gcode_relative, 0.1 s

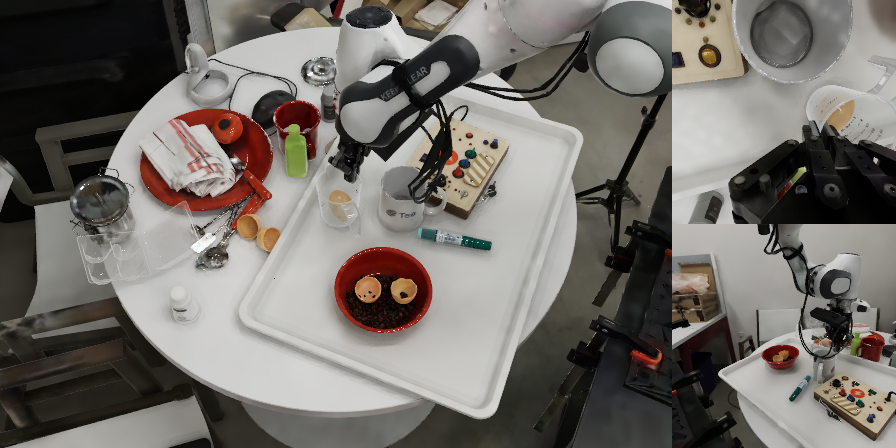R 687 -54 84, 1 10 -99, 17 98 10, 4. Camera 321 713 1148, 26 -51 -82, -89 -45 -1

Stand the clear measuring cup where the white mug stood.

G91 G1 X-1.0 Y-2.7 Z15.2 A0.0 B0.0 C-1.0 S0.0
